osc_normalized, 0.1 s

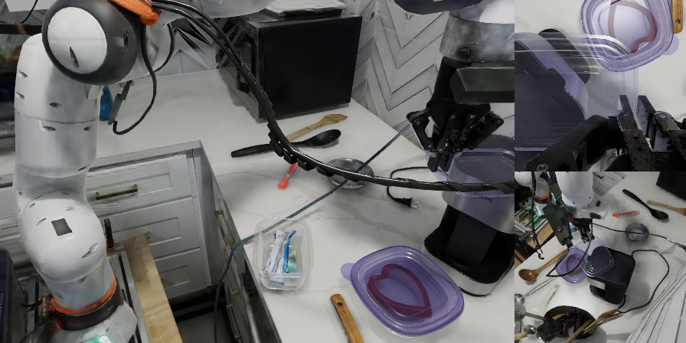R 576 -262 273, 0 0 -100, -89 45 0, 13. Camera 118 -554 592, 35 74 -58, 90 -44 -2

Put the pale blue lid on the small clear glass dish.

[-0.036, 0.049, 0.044, 0.001, -0.004, -0.091, 0.99]
